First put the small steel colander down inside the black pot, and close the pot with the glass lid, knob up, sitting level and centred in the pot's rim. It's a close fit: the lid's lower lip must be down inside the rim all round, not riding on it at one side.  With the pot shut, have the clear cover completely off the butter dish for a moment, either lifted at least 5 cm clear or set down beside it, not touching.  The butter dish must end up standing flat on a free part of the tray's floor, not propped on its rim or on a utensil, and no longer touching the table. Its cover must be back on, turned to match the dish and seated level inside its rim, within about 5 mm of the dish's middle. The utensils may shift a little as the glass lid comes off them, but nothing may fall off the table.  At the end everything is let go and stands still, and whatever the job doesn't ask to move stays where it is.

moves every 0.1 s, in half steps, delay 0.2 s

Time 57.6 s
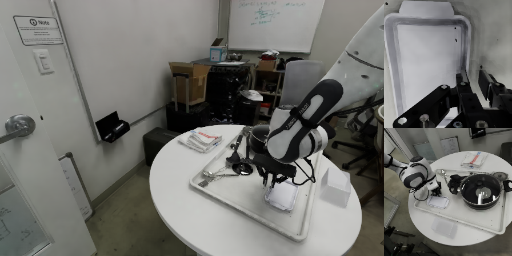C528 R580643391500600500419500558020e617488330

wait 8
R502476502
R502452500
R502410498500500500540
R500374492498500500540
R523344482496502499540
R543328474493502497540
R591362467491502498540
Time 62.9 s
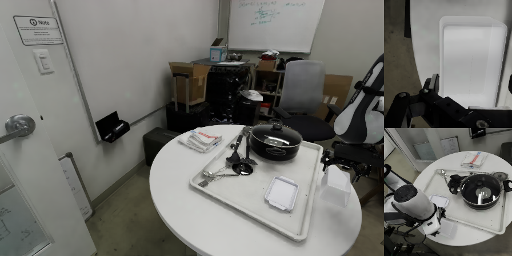C528 R645631388500600500418500557088e650466345

R504520499500498500495
R502516502500498500495
R503512503500498500495
R501510504
R501510504
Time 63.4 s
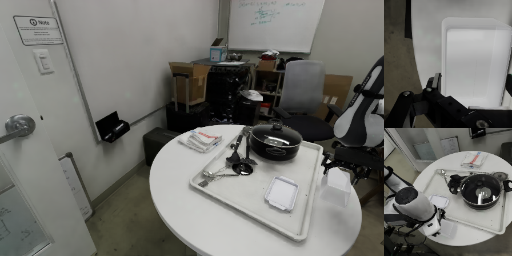C528 R646633387500600500418500557082e651468347

R500510502
R502510502
R502508502
R500504502
hold
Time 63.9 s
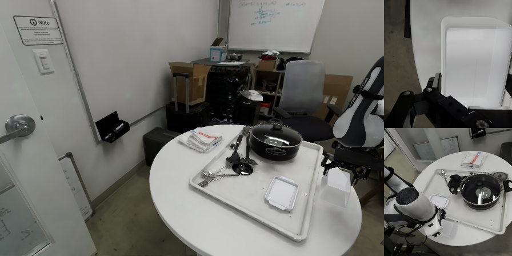C528 R646634387500600500418500557082e651468347

R498500500500500500495
R500498500500500500495
hold
hold
hold
